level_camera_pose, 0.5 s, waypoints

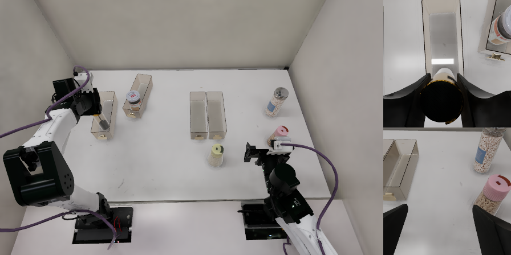R 266 706 364, -2 7 100, 100 1 2, 97. L -393 703 530, -3 66 75, 100 0 4, 41. Camera 849, 1 85 52, 100 -1 0
R566676341498507600600501502097 L402676382497566575600500504041

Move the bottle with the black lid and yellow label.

L402676381497566575600500504021
